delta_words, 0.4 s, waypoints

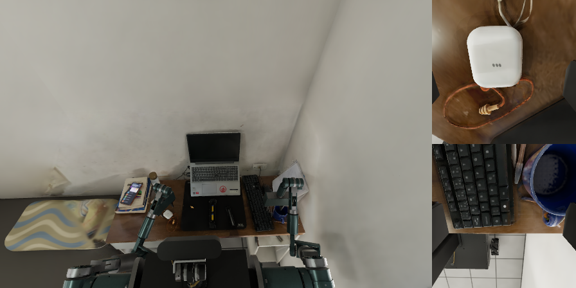R 333 1111 541, -1 100 0, 100 1 3, 80. L -346 1203 575, 0 100 0, 61 0 79, 80. Camera 1266, -1 71 70, 100 2 0

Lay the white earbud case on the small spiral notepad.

R tipaway 0 L left 3 down 41 away 3 ccw 1 close 16
